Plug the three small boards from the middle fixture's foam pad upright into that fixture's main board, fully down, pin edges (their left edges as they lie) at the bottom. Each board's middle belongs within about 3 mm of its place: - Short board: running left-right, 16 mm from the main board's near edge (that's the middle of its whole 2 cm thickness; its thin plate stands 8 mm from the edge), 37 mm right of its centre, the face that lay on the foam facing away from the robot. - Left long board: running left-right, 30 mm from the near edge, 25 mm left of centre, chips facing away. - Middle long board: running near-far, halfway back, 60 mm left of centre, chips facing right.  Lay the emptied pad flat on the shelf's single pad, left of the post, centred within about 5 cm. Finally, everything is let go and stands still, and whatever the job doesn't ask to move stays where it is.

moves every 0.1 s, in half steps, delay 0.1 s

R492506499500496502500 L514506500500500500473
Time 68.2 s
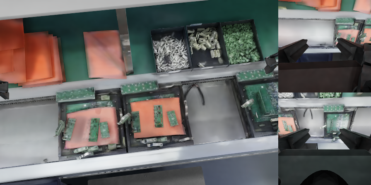C566 R618707363497600501599502511075e657673326 L384705335503600504599497516075e361675291

R484508502501490504500 L524508501500500502473
R464522498501480508500 L558520501500502502481e509498507
R448534494501472512500e514506486 L586532503e519502508
R435546490500462516500e517510478 L598538502498504500500
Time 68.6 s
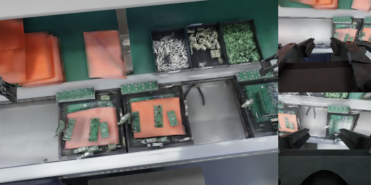C566 R612711362493600501597507523075e657674324 L394709335502600503599497516044e365676292

R427552487502456518500 L607542501
R423554488504458521500 L613542502498502502500
R421556488505458521500 L611542502e562510520
R423556486507458521500 L610542504500504502500e560506518
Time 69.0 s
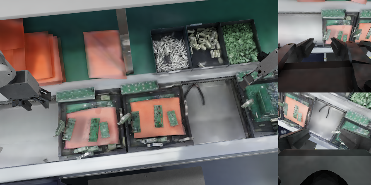C566 R594724358477597497580520557075e658680318 L422721335502600500599498514045e380681295

R423554486507458521500 L610542504498504500500
R423554488509460521500 L612540504498502500500
R421554490511460522500 L612540504500504502500
R423556488513460522500 L610540504500504502500
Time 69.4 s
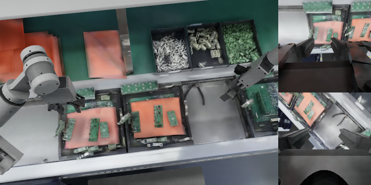C566 R579735355465593494556527578075e656685311 L443730334502600498599498512045e393683297

R423556488515460522500 L610542504
R423556488515462522500 L610542504498502500500
R421556488515462524500 L612540506
R423558488517464524500 L610540506500502500500
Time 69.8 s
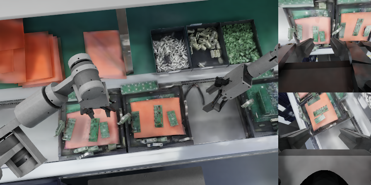C566 R561748351451587490523524594075e652690305 L468740334502600496599498511045e411682298

R425558491519464523500 L610542504498504502500
R433560492521466523500 L594560506e564470518
R438560494519470523500 L577576510500502500500e551472514
R452550498516478518500 L545580510
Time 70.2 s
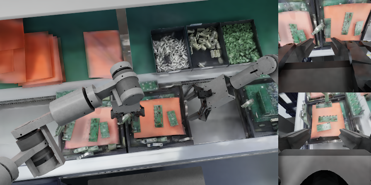C566 R546762347440579486492511599075e646694301 L491753334502600495600498509045e427678300

R460538499514482514500 L519576508500502502500
R476524501509488509500 L509552507
R485512506505494505500 L503528506e500486514
R493504509504496502500 L497512506e492488517
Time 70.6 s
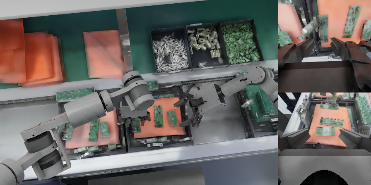C566 R538770344434574484480503598075e641696299 L497767334502600493600499508045e432677298

R501500510 L495500509
R501498510 L493496509
R501498510 L495496507
R501498510 L495498507
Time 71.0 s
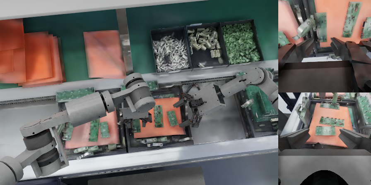C566 R538771344434573484479502598075e641697299 L497768334502600493600498507045e432676300

R501498508 L495496507
R501498506 L498498504
R501498504
hold
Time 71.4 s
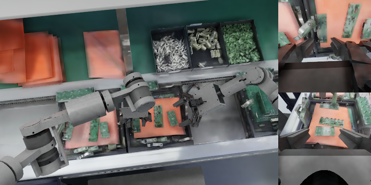C566 R538771344434573484478502598075e640697299 L497768334502600494600499507045e432675300

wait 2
R498508500
R494514499
R494514501
R496514501502502502500
R498508500
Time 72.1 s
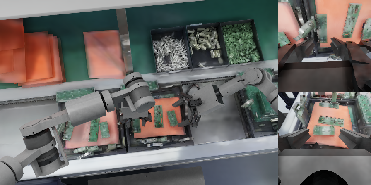C566 R537773345434573485479501598075e639697299 L497768335502600494600499507045e432675300

hold
hold
hold
R499504496
R497508490498500502500 L500502500
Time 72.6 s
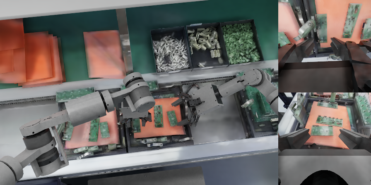C566 R537773346433573486479500598075e639697298 L497768335502600494600499507045e432675300

R491512489 L500506500
R487518490498500500500 L500508502e496488516
R485518492 L502510500e496484518
R484514496 L502510502
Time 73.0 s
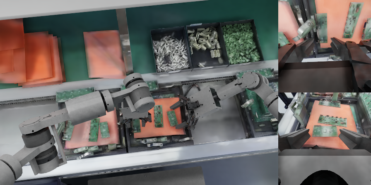C566 R535776343432572484479502598075e637698297 L497769335502600494600499507045e432674301

R490508499500500500480 L502510502
R496502500500500500480 L502512502498498500500
R500500500500500500486 L502512500
R500500500500500500490 L502510500e501488512
